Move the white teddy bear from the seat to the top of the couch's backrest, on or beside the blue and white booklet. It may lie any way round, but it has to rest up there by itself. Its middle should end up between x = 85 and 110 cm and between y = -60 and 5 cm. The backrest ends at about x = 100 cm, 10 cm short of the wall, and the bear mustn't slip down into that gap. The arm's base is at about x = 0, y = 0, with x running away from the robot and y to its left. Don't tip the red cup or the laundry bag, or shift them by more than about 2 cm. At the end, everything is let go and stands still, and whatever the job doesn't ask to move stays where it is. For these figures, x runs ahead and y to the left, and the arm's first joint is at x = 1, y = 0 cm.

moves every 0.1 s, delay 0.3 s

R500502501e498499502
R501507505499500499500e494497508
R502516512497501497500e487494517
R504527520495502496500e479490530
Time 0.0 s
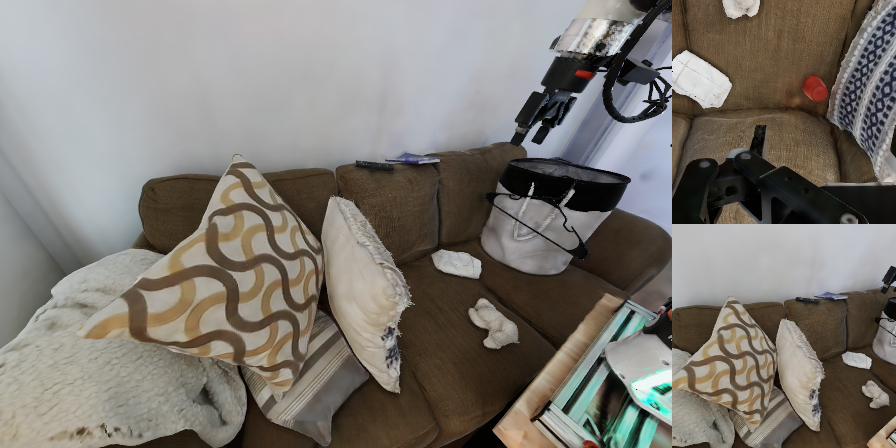C534 R611536392492600506412496453089e676458284

R507539530493503494500e470487544
R510550539491503492500e462486559
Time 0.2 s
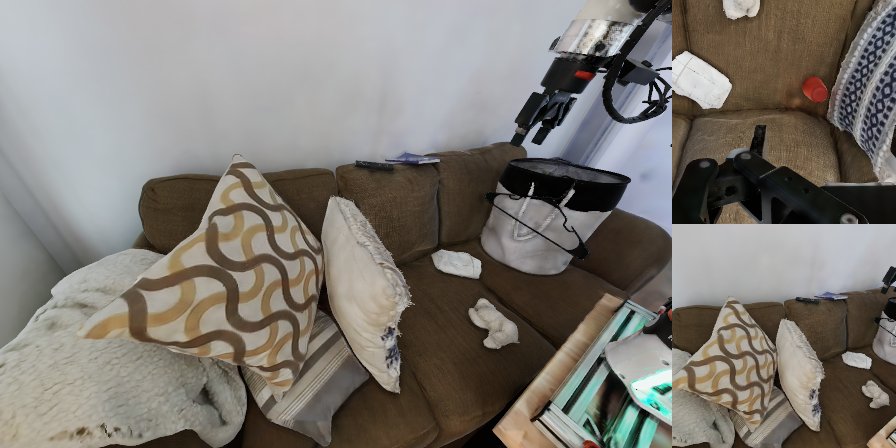C534 R612537392493600505412496453089e676457285

R513561545489503491500e456488573
R517571549487502490500e453493585
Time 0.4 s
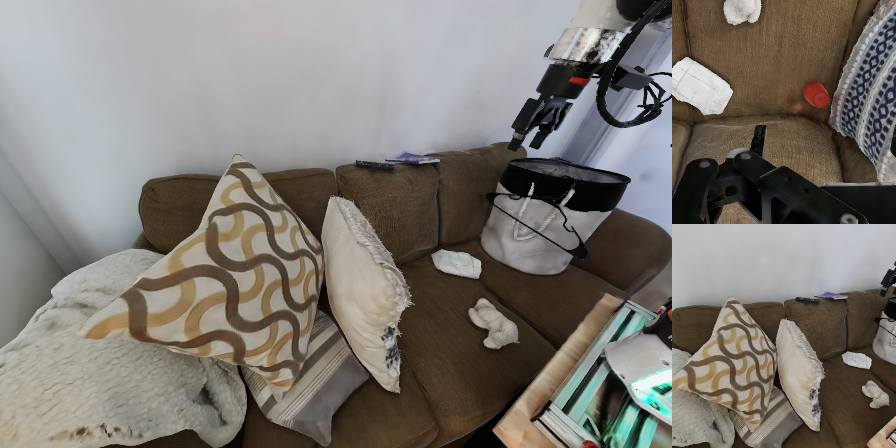C534 R612542394495600502411496454089e673456289

R521582550485502490500e452500596
R525592548484502490500e454510604
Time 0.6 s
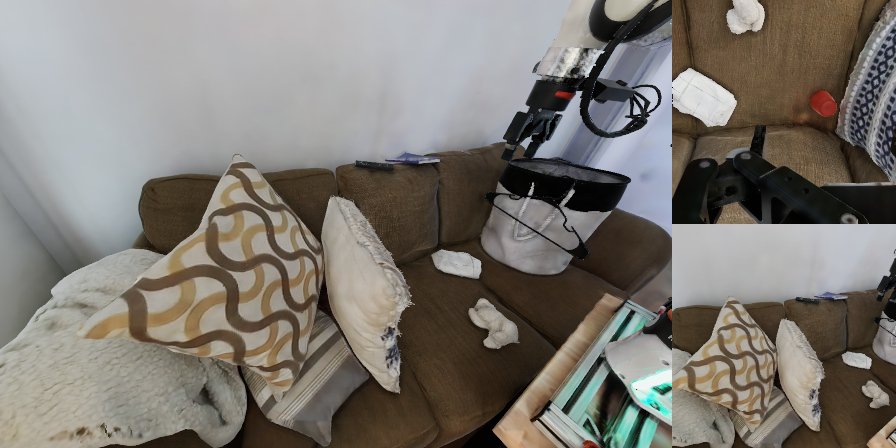C534 R614550397498600497410497457089e669454296

R529602543483501491500e458521610
R533610536482501492500e464533612
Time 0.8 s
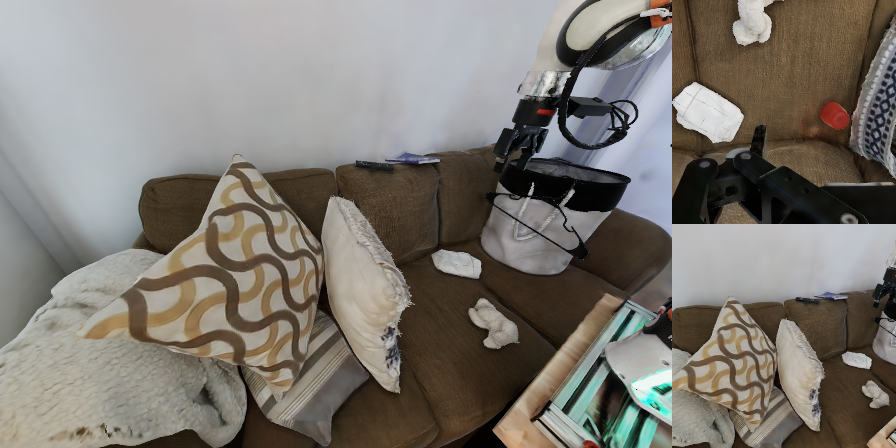C534 R617561402502599489409498459089e663453307

R537616527481501493500e471544612
R538620517481502494500e479555609
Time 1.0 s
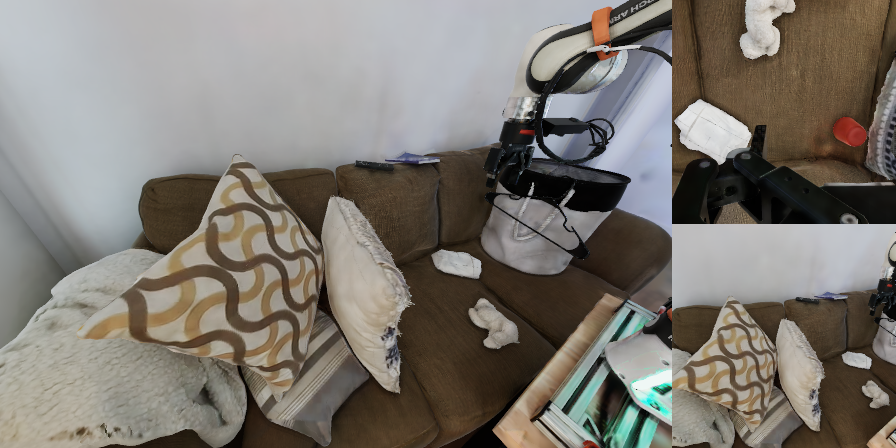C534 R622575407506598481408498461089e657455320

R538622506481501495500e486565604
R537621496481501497500e494573596
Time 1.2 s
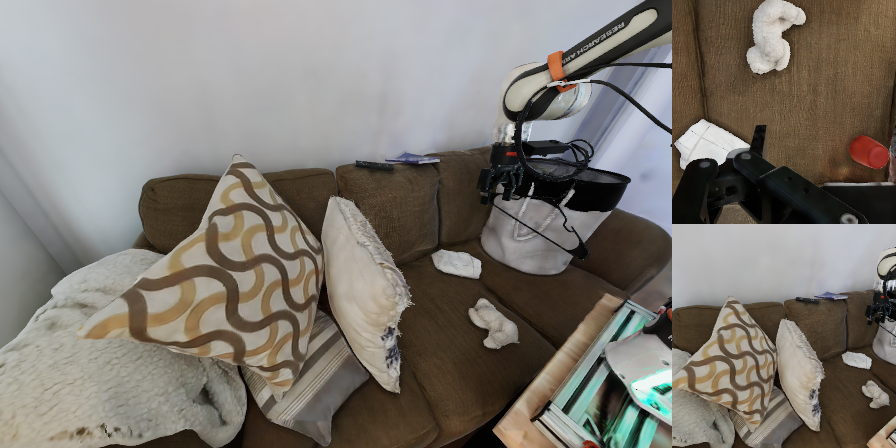C534 R628592409510595471407498463089e653459335

R536618487482501498500e500578586
R534611479483502500500e506580575
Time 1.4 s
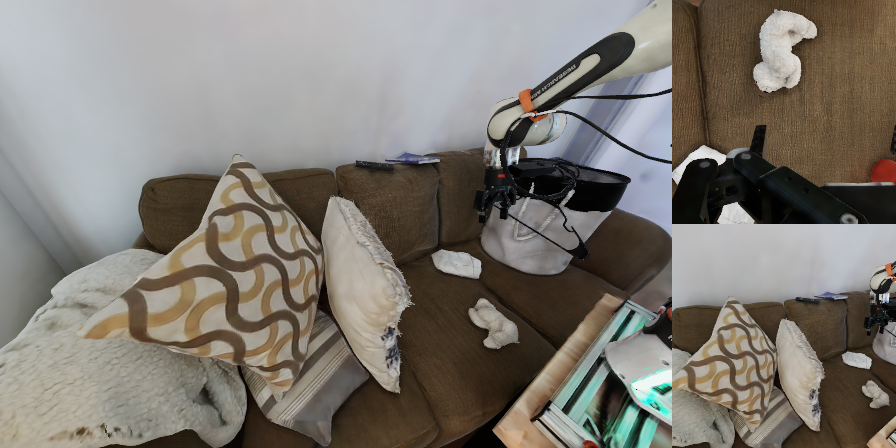C534 R634609409512592462406498466089e650467349

R530603474484502501500e510579564
R526592471486501502500e513575552
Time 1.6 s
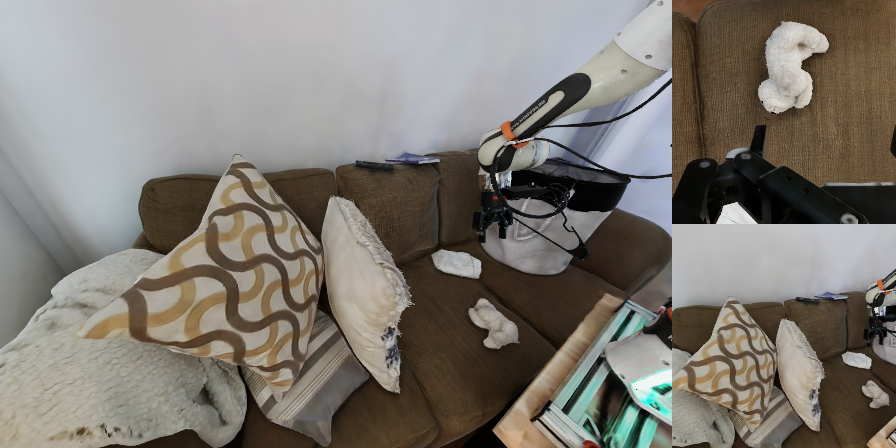C534 R640626405513587452405496468089e649476361

R521580471488501502500e515569541
R516567475490501502500e514559531
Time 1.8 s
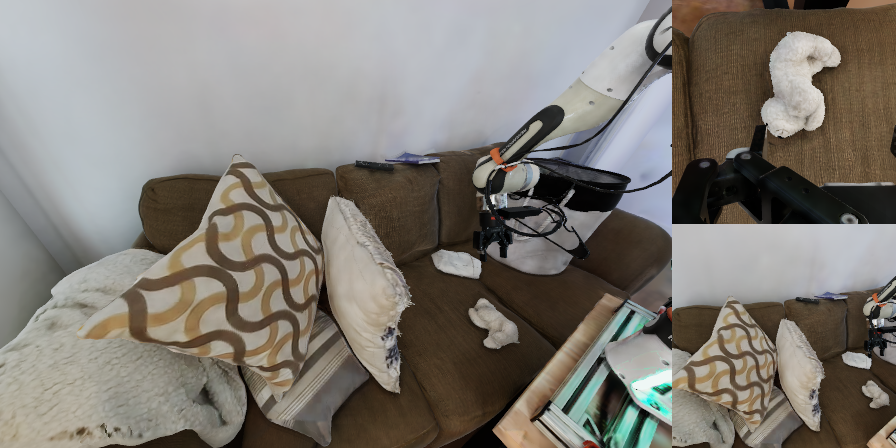C534 R646642399512582444405494470089e650487371

R511551481493500502500e513548523
R506535491496500502500e510533515
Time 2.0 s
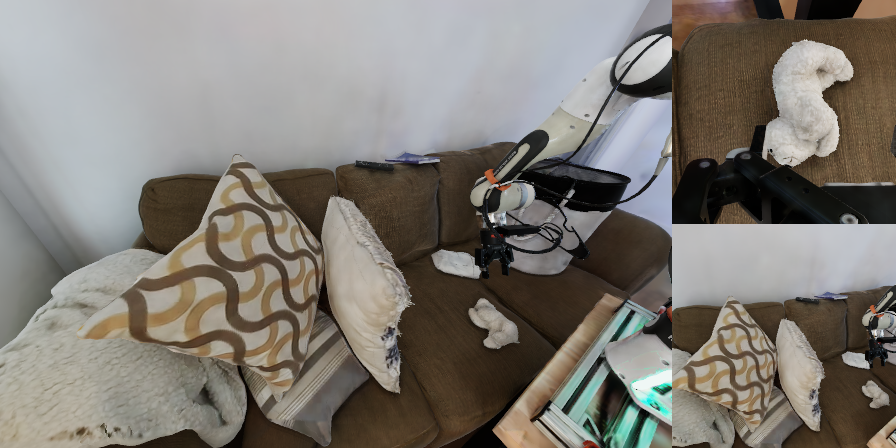C534 R650654393511578438404492472089e651496378

R502520500498499502500e508520508
R500510506
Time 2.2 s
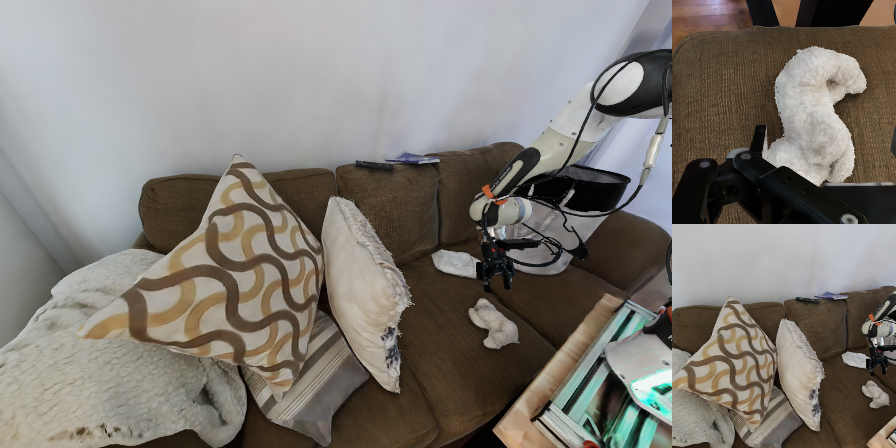C534 R652663387511574434404490474089e653504381

R500504509
R500502508
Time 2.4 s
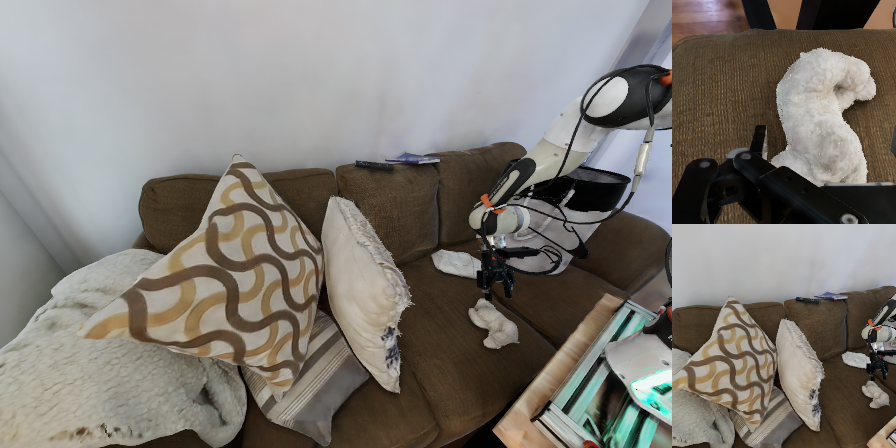C534 R653667385510573432404490474089e653507383

R501501507
R501501505
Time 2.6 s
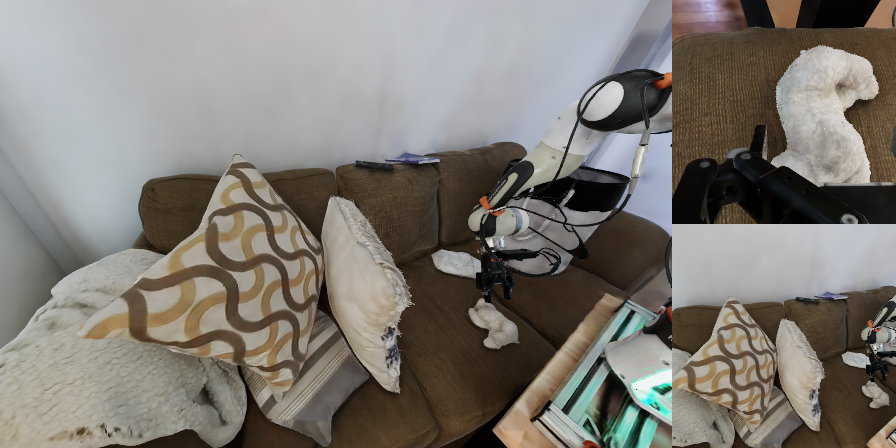C534 R652667386510573433404489474089e653508383

R501501502
hold
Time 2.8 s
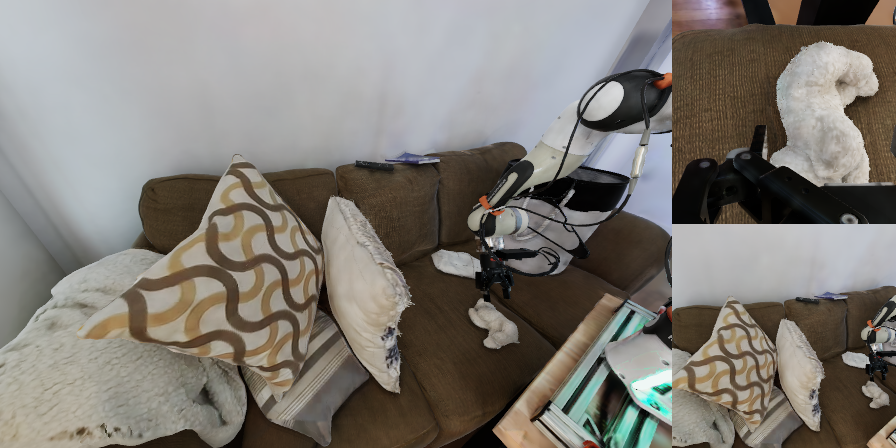C534 R652667387510574433404489473089e654509384

hold
hold
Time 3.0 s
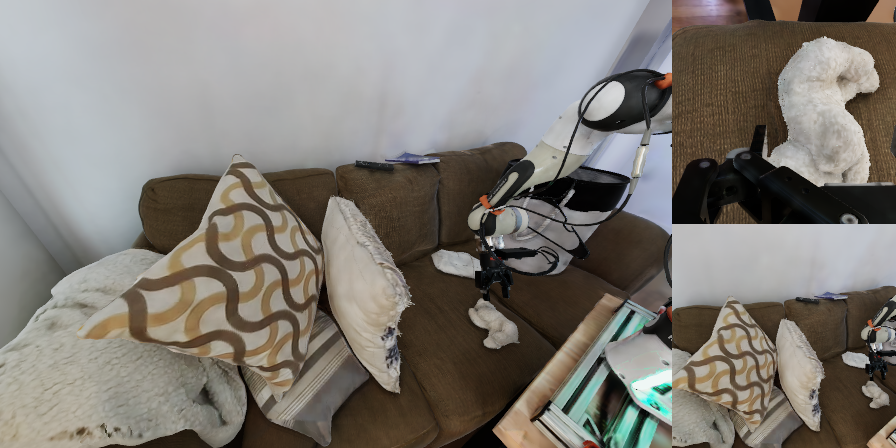C534 R653668388510574433404488473089e654509384

hold
hold
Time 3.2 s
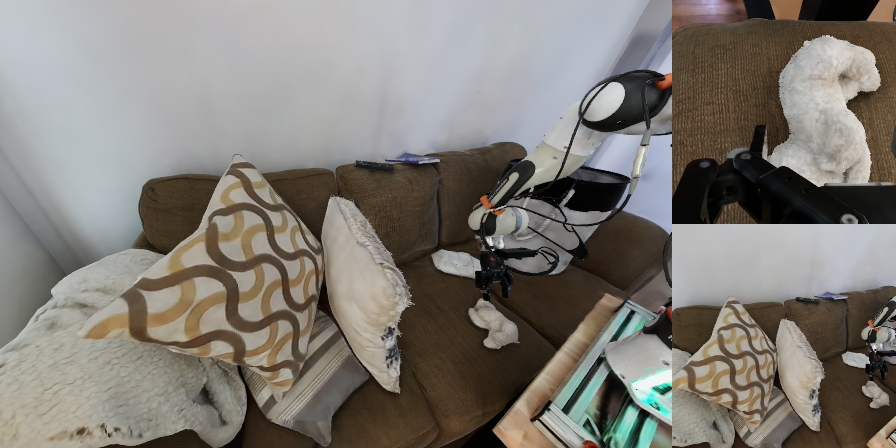C534 R653668387510574433404488473089e655509384

hold
hold
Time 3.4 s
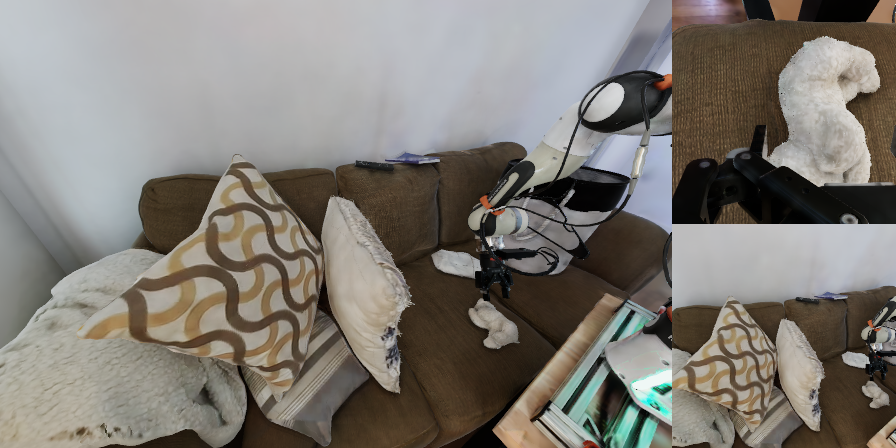C534 R652668387510573433404488473089e655509384

hold
R501512491501498500500
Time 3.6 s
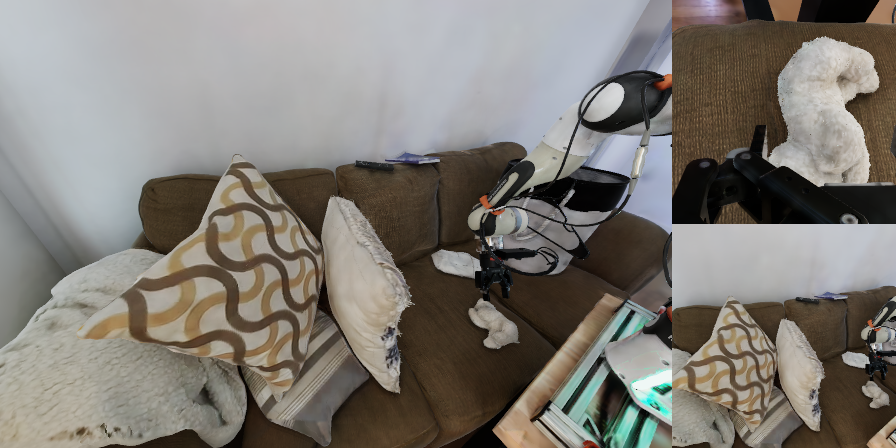C534 R653668387510573433405488473089e655510384

R502523483501497500500
R502529479501496500500
R502533477501497500500
R502531479
R502527483
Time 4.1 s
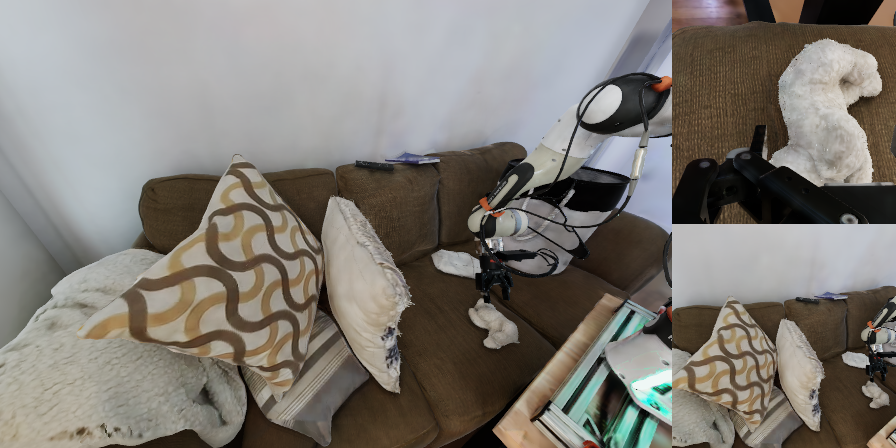C534 R653671384511573432405487472089e655512385

R502522487503499500500
R502518491503499500500
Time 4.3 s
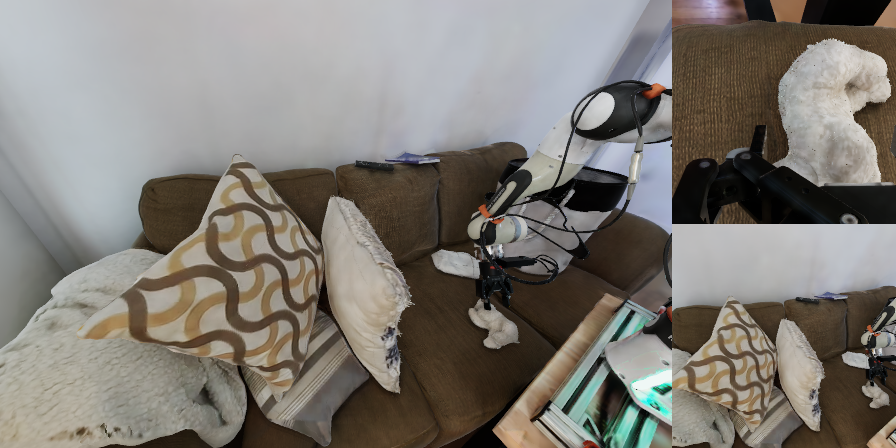C534 R653676381511572432405487471089e655515386

R503514493503499500500
R503512494503499499500
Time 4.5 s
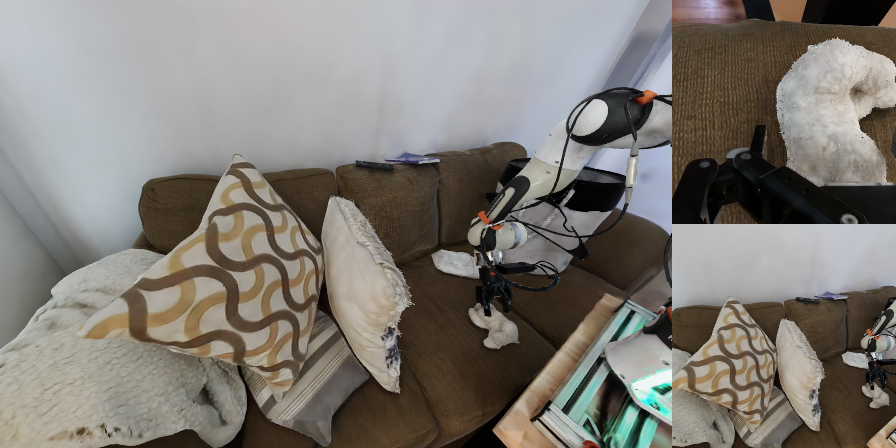C534 R653679378511572431405487471089e654518386

R503511495503499499500
R504511495503499499500
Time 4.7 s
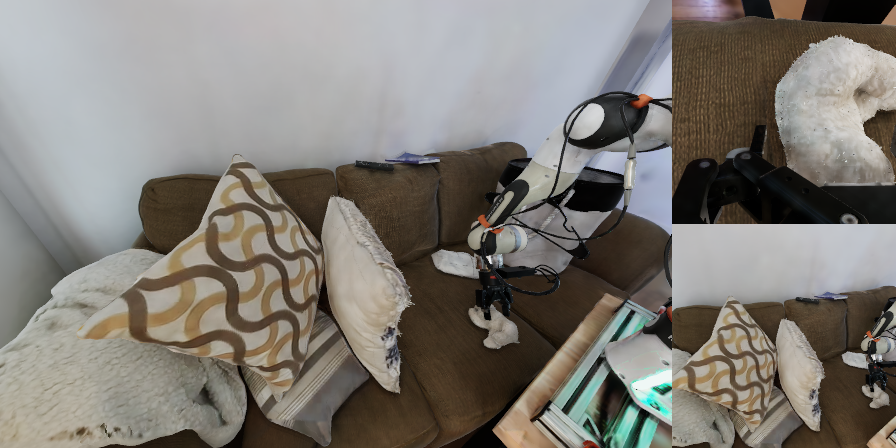C534 R653681377511572431405486471089e654519386

R504510495503499499500
R504508496503499499500
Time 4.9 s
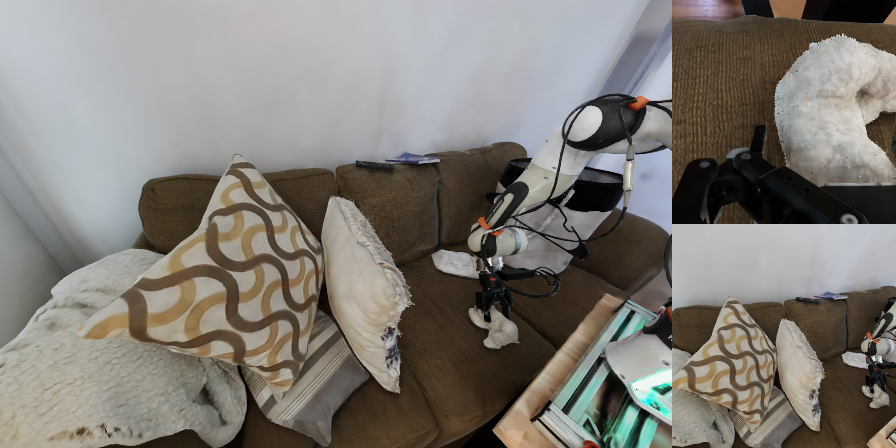C534 R653682376511572431405486471089e654520387

R504507497503499499500
R504506498503499499460
